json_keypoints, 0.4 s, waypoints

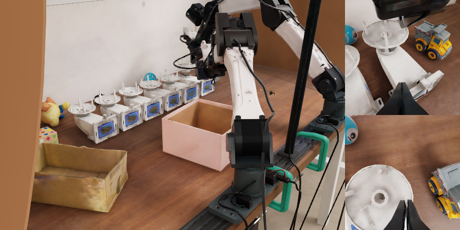R 576 -299 113, 48 -9 -87, -18 -98 0, 4. L 478 -233 97, 77 -49 -42, -53 -85 1, 0. Camera -289 807 480, 61 -69 -40, -75 -66 -1
{"right": {"points": [518.7, -288.8, 218.2, 578.4, -287.7, 113.5, 574.3, -310.8, 113.5]}, "left": {"points": [385.9, -174.8, 147.7, 472.5, -241.5, 97.2, 483.1, -224.6, 97.0]}}

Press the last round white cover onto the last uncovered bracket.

{"right": {"points": [518.9, -289.3, 223.3, 580.4, -289.2, 119.8, 577.0, -308.9, 119.7]}, "left": {"points": [385.1, -175.4, 145.4, 471.6, -241.8, 94.3, 482.2, -224.8, 94.1]}}
